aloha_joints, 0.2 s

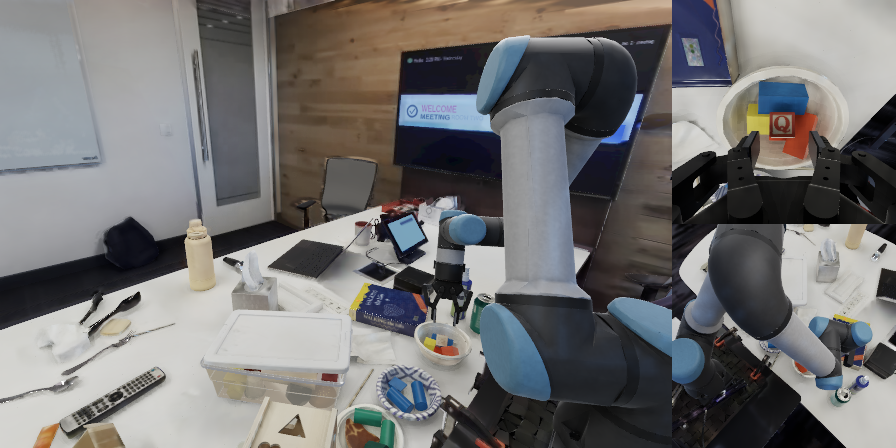R joints -234 -58 118 -128 -88 15, 364 -253 110, -19 32 -93, -93 -37 6, 45. Camera 91 546 662, 62 -71 -34, -75 -66 3
[-4.078, -1.009, 2.065, -2.238, -1.534, 0.264, 0.53]

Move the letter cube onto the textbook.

[-4.074, -1.004, 2.067, -2.242, -1.534, 0.266, 0.53]
